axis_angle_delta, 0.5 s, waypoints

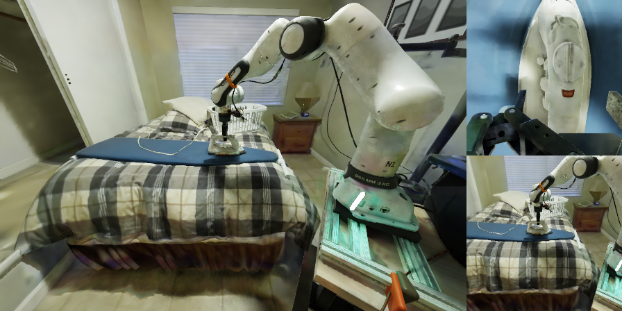R 690 -149 226, -3 -1 -100, -54 84 1, 84. Camera 145 586 571, 49 -74 -46, -83 -55 0

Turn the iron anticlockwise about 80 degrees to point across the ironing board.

position: 0.9 0.1 -0.4; rotation: 0.16 -0.99 -0.01 1.7; gripper: 1.3
